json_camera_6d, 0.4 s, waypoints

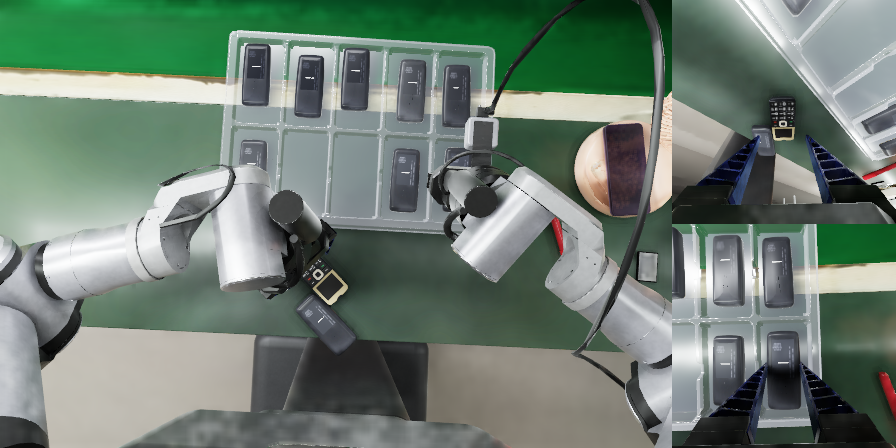R 205 -79 828, 3 -34 94, 100 7 -1, 47. L -45 67 781, 14 19 97, 72 -70 3, 69. Camera 854, 0 -5 -100
{"right": {"position": [0.205, -0.079, 0.828], "rotation": [0.060, -0.939, -0.339, 0.998, 0.066, -0.007], "gripper": 0.047}, "left": {"position": [-0.045, 0.067, 0.781], "rotation": [-0.681, -0.692, 0.240, 0.718, -0.696, 0.032], "gripper": 0.069}}

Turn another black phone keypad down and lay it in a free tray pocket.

{"right": {"position": [0.205, -0.075, 0.840], "rotation": [0.059, -0.941, -0.333, 0.998, 0.065, -0.008], "gripper": 0.033}, "left": {"position": [-0.045, 0.067, 0.781], "rotation": [-0.683, -0.689, 0.243, 0.715, -0.698, 0.033], "gripper": 0.070}}
